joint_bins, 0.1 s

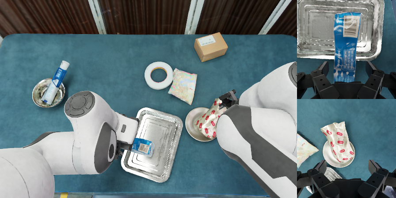R joints 7 -19 -12 -158 0 144 12, 392 -267 171, 7 6 -100, -87 -49 -9, 85. L joints -13 -1 -13 -159 -28 157 60, 344 76 74, -6 -17 -98, -97 25 1, 74. Camera 198 -21 831, 37 1 -93, 0 -100 -1

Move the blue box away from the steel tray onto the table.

128 128 128 128 128 128 128 255 128 129 128 128 128 129 128 222
